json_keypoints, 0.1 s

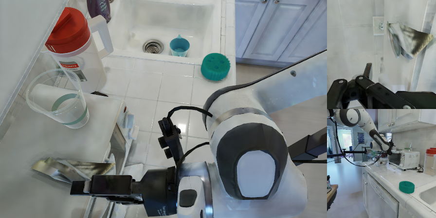R 732 594 426, 89 42 -17, -17 -4 -99, 88. Camera 589 570 824, 20 -42 -89, -90 -43 0
{"arm": {"points": [624.7, 542.9, 446.4, 740.6, 595.6, 479.5, 722.6, 591.6, 373.3]}}

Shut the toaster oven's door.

{"arm": {"points": [616.7, 544.8, 427.3, 733.5, 597.2, 457.2, 713.3, 592.2, 351.6]}}
